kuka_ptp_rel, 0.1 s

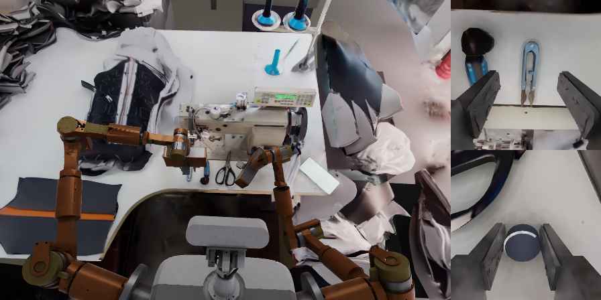R joints 160 -103 -86 -86 2 113 -37, 451 -68 17, 13 22 -97, 86 -50 0, 24. L joints -29 62 7 -101 -91 78 88, 435 160 83, -5 0 -100, -4 100 0, 42. Camera -5 9 1235, 42 0 -91, 5 -100 2

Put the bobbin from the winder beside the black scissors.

R: PTP_REL {A1 0.11, A2 -0.09, A3 -0.16, A4 0.15, A5 -0.42, A6 0.06, A7 0.06}
R: GRIP(38.2)
